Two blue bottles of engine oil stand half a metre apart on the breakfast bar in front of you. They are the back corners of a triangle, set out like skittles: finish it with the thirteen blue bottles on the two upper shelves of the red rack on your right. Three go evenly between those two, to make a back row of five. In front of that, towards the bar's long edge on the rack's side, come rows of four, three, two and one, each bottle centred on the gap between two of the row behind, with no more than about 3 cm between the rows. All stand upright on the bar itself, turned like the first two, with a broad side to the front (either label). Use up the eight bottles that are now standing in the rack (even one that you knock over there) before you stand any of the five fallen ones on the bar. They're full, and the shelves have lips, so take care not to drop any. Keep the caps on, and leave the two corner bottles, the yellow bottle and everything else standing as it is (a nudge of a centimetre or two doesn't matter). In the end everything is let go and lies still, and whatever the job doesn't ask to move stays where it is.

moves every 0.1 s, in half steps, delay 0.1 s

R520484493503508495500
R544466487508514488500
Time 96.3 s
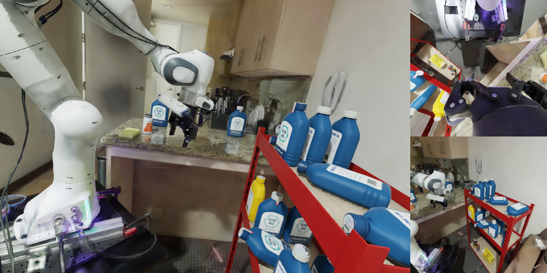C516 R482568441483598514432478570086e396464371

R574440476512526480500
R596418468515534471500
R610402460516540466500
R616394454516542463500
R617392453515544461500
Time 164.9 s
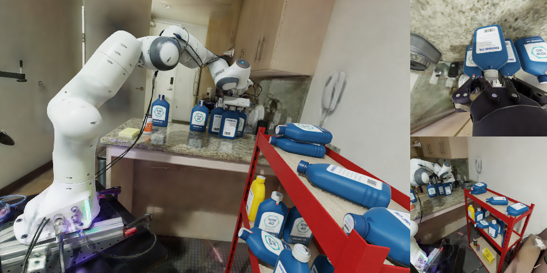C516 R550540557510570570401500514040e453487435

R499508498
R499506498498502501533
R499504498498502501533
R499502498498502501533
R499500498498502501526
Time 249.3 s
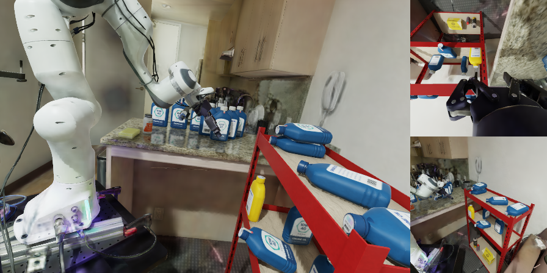C516 R528560463567575496507498600073e405461401

R538520436496528495500
R541520434495528494500
R544518431496530493500
R552520422495532491500
R546514440496526493500
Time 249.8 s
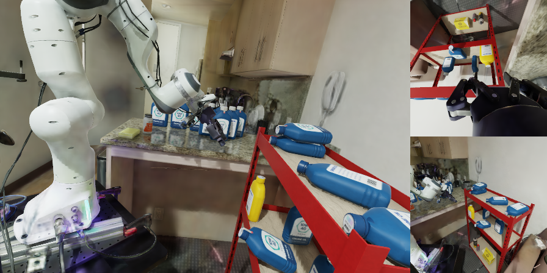C516 R534565451568572485523499597073e408461402

R549514440494526490500
R551516436492528488500
R556518427491530486500
R547514442492524488500
R551516439491522486500
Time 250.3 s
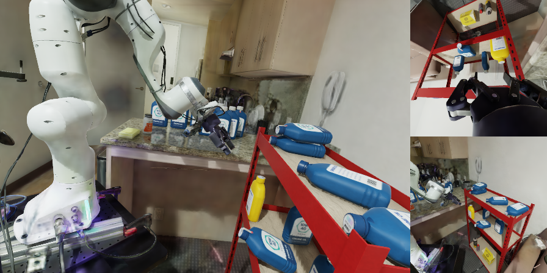C516 R540569436569567471539499592073e415461403

R551516433490522482500
R553518424488524479500
R546514440490520482500
R548516439487520482500
R552516435486520480500
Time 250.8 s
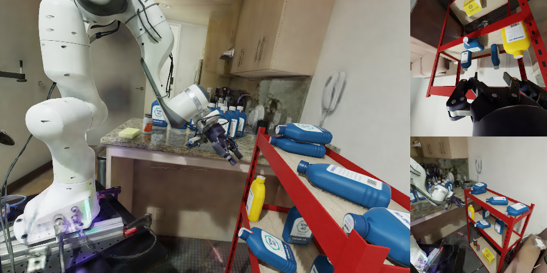C516 R546573424571559461549500587073e422462402

R556518424483520477500
R549516440487516482500
R549520437487516482500
R551520430485516479500
R557522418482516476500
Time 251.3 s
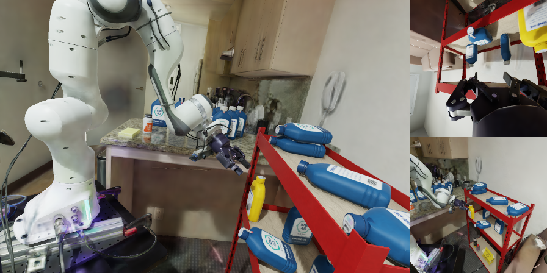C516 R552577412573547450557500582073e432464401

R548520436485514482500
R551524433485512482500
R554524431482512479500
R559524421479512476500
R548524436482510481500
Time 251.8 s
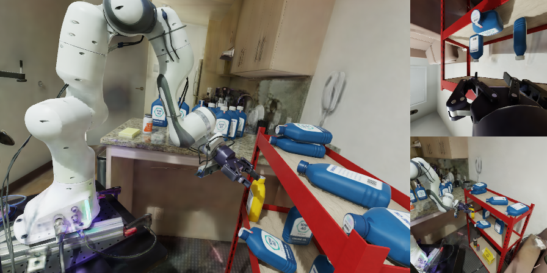C516 R559581398574530440563499578073e444469399

R549526435483514483500
R553524432483516483500
R556522427483518483500
R551522439484516487500
R547522444485516489500
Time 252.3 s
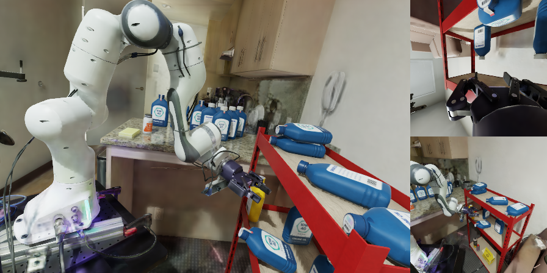C516 R565585387572520434568499573073e455475397

R542516454487516490500
R538512458488516492500
R534508463488514492500
R530506467489512493500
R525504474489512493500
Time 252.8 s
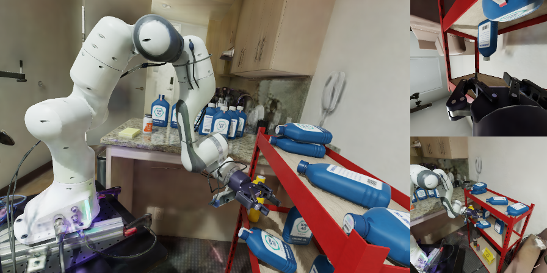C516 R570589378567515428573499568073e463481396

R522502476489510496500
R519500479489510496500
R517500480489510496500
R516498479489510496500
R514498483489508496500
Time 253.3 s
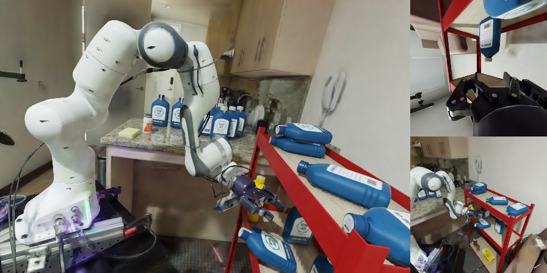C516 R573591375565513425576498565073e467484395

R510496487490508498500
R506494492490506498500e514514501
R506492495490506498500e511512501
R505492496492504499500
R505494493492504499500
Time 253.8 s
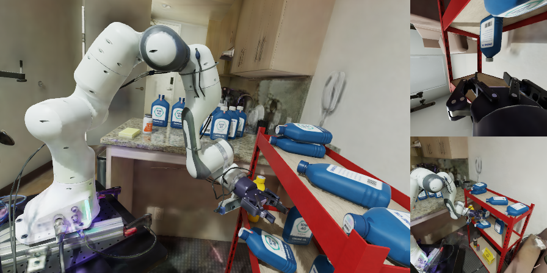C516 R574591374564511424577498564073e468486395

R505496493494504500500
R503498497496504501500
R503498500
hold
hold
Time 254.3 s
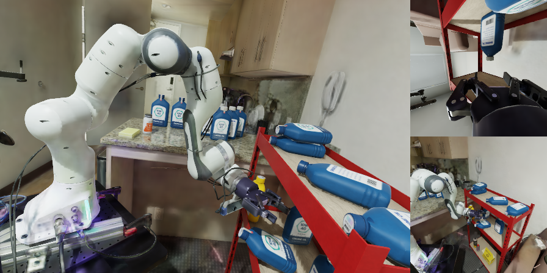C516 R575591373563509423578499563073e469487395

R496500498
R496500498
R496500498
hold
hold
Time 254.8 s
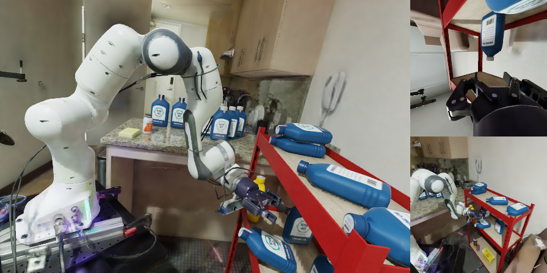C516 R575591373562509422578500562073e470487395

hold
R516500484500496500500
R532504470499492498500
R549508456499490498500
R563516447500486500500
R570522443500484500500
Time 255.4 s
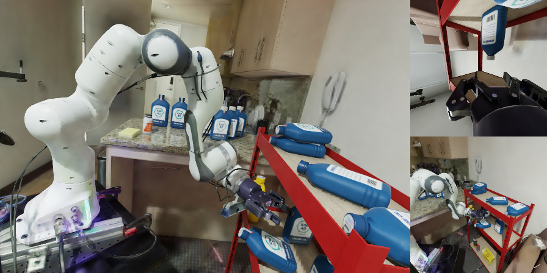C516 R578590368563508423577500564073e470488393

R571524445501484502500
R571526448501484502500
R572526452501484502500
R571526453500482500500e523536457
R571526453500484500500e524538454
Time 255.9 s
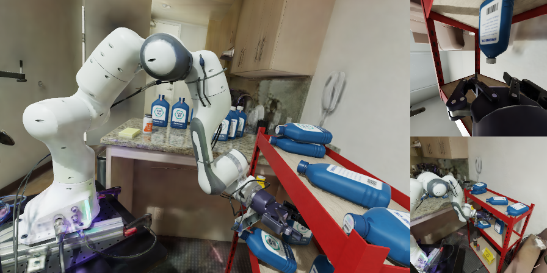C516 R588592359568507427573500568073e473491388

R566530454501486502500
R560532460503488500500
R555528472501490502500
R547526481501492502500
R541526486503492503500e515532471
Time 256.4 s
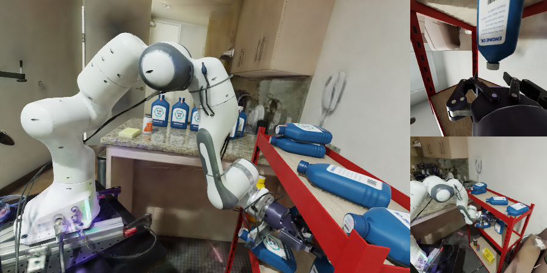C516 R597594350571506430570500571073e476497382

R535524489503492503500e511528470
R529522488503492503500
R525520489501492504500
R523520491500492503500
R523518493500492503500
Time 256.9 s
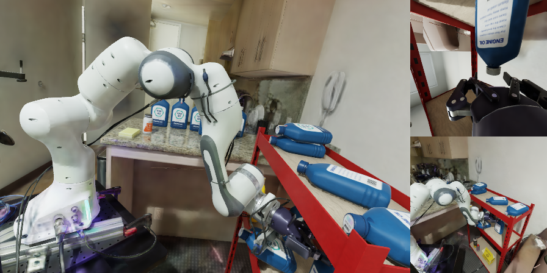C516 R601596347571506430570500571073e478501379

R523518496501494502500e506522474
R519518497503494503500e505518475
R516516500503494503500
R513512500500494503500
R511512504500492503500
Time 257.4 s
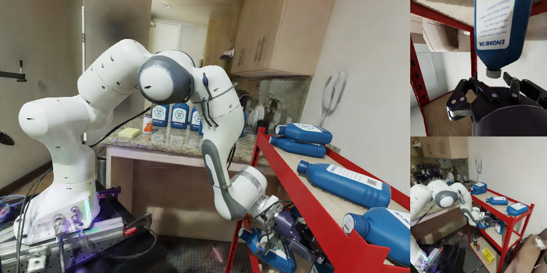C516 R603597346571507430570500571073e479502377

R510510505500492503460
R507510502501494502460
R504508499501496502460
R503504500500498500460
R501502502500498500460
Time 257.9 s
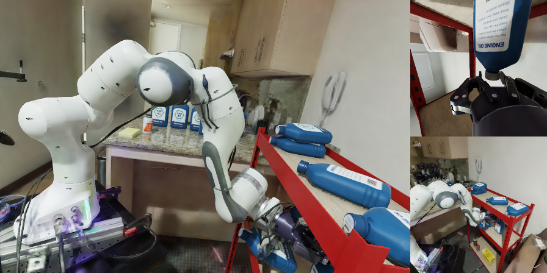C516 R604598346573507432568501573043e479503375

R500502500502500499460
R499502498502500499460
R499502498502500499460
R499502498502500499460
hold
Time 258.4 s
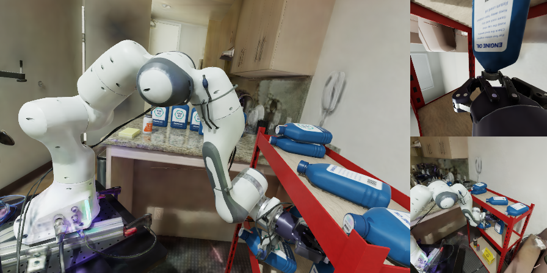C516 R604598346573507432568500574040e479503375

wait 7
R484490500500502500490
R472480500500504500490
R444474502500510500490
R417468504500514500490
R399454504498518501490
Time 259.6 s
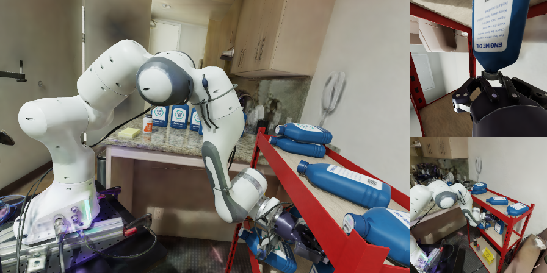C516 R602598346572508432569498573040e478501375

R387440506497520503490
R392418505494518502490e438410510
R399396504493516501490e429404513
R400384503494512502490
R402376502494510502490
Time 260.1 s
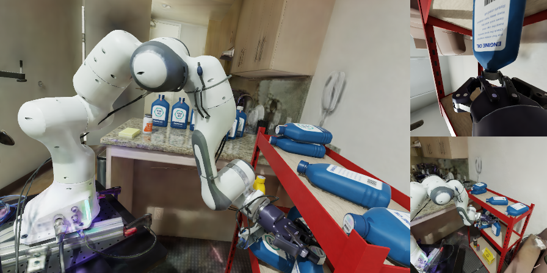C516 R588596348566513426575497566040e472493376

R398380503497508505490
R392390505499504508490
R389400508503502513490
R387402509504502515490
R393400509507502515490
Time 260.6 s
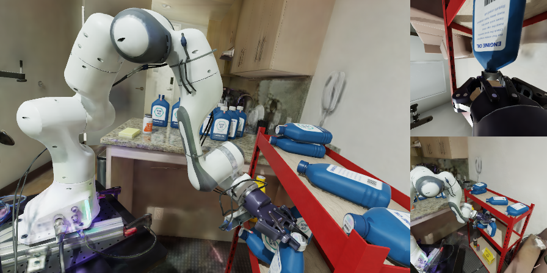C516 R574590348563522426577497564040e462481378

R397400511507502518490
R407404513508502519490
R419402513508502519490
R438400513508502519490
R449400511510502518490
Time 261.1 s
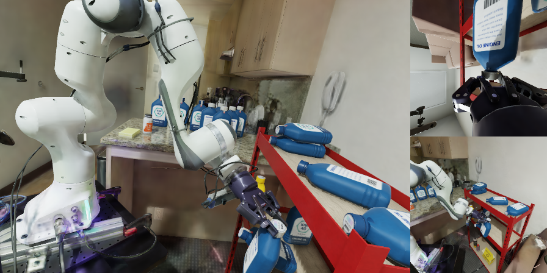C516 R560584351558541430578496562040e446470383

R459400514510504518490
R463402513511504519490
R465402517517504523490
R463402518521502524490
R463398518523502525490
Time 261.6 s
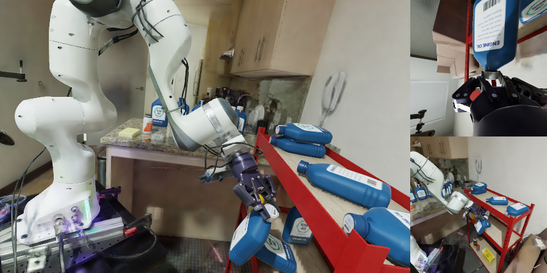C516 R555577355548560436581497559040e434464389

R463396518526502525490
R461398519526500525490
R458402522529500525490
R459406526529498525490
R459410529530498527490
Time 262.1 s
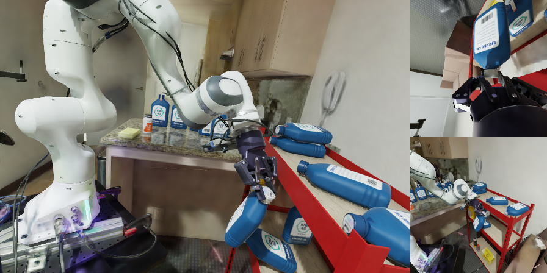C516 R550566358534580451584498554040e424462394

R459412532532500528490
R462412535535500528490
R473426530524496519490
R484442524513494512490
R488456520505492506490
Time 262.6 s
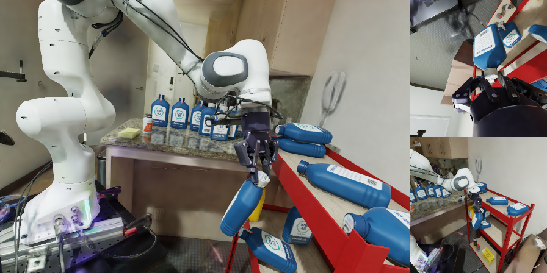C516 R545557361521592468586499550040e418461396

R488466520502492506490
R489468517501492504490
R490468516501494504490
R490468513500494503490
R492472506
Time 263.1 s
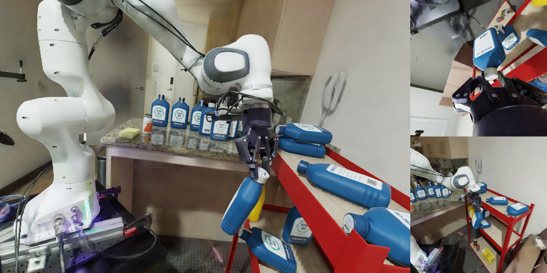C516 R544555363519593470585499552040e417461396

R494484502
R496494498
R499504498
R500508497
R502510499
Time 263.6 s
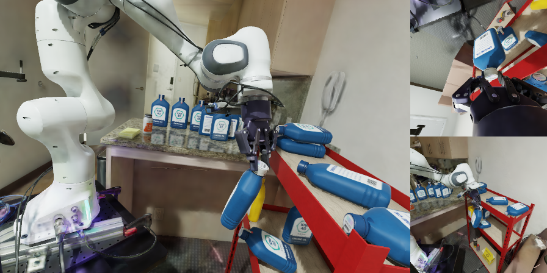C516 R543551364519593469584500554040e415461397

R502508499
R495504528497492497490
R487496556492484494490
R487494556491484492490
R480484569487478488490
R474478572484476484490
R469474578483472483490
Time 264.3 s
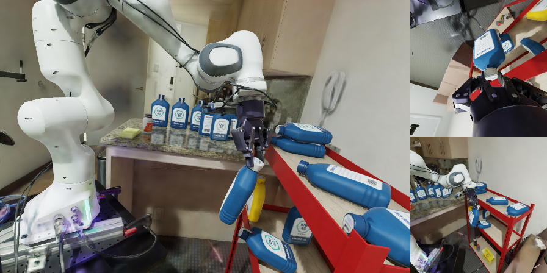C516 R542552373523592470580500560040e411461399

R466472584482470481490
R465470585480468480490
R465470585480468480490
R471476559483476483490
R473476557485474482490
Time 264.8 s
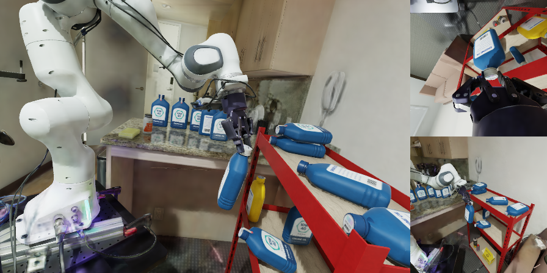C516 R538548390536588468568499574040e399462403

R475474560485474482490
R475472573485470479490
R479474559487476482490
R478472563487474482490
R477470566489472481490
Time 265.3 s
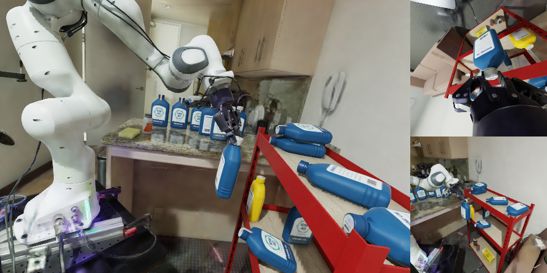C516 R533545405547583470555499584040e388464405

R476468578488468479490
R479472562490474482490
R477472566490474482490
R477470569492472481490
R478466579490468479490
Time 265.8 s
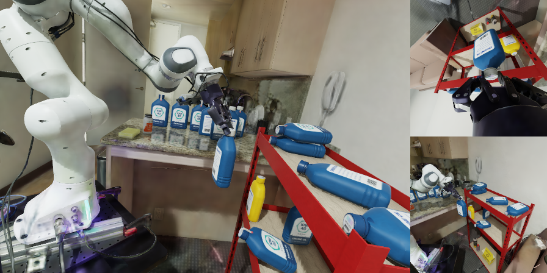C516 R529543417556579475542498591040e381466403

R480470564493474482490e452522502
R479468568493472482490e452522499
R478468571493470482490
R475466582496468483490
R479470568497474484490
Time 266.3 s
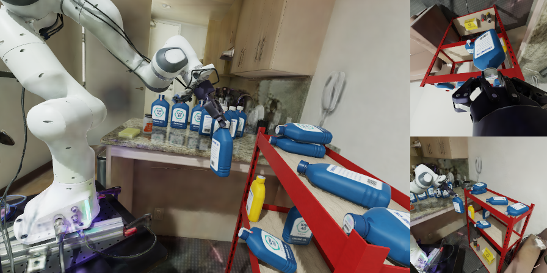C516 R525539431565574483526499597040e375469401

R477468572500472484490
R475466576501470486490
R472464584501466486490
R477468569501472489490
R476466570502472490490
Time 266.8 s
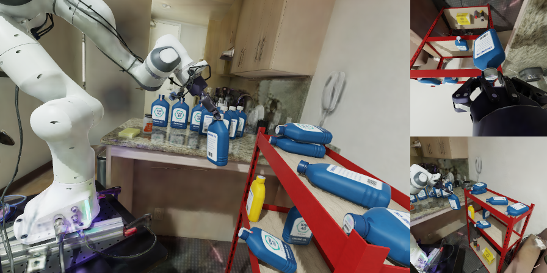C516 R519535447571571496507499600040e371470397

R475464573502470490490
R473460583504466492490
R480464569504472492490
R480460572503470495490
R479458578502468496490
